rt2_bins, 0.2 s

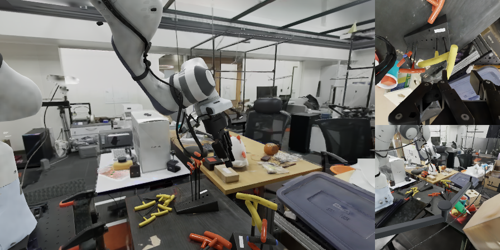R 600 -191 327, 23 -28 -93, 85 52 6, 41. Camera 162 -579 570, 56 81 -20, 82 -57 -2

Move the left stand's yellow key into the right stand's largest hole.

0 127 128 130 128 128 127 138
